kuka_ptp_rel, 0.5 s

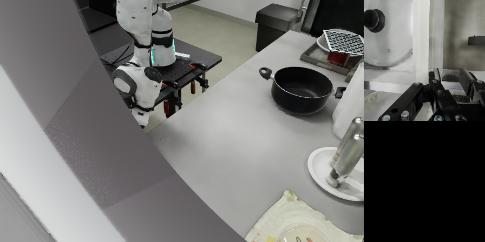R joints -46 43 -16 -131 -74 170 18, 186 -400 -53, -28 -23 -93, 2 97 -25, 31. Camera 891 -884 783, -49 57 -67, 76 65 0

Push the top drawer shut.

PTP_REL {A1 7.42, A2 8.71, A3 -9.12, A4 7.23, A5 -13.36, A6 2.33, A7 25.55}
GRIP(30.1)
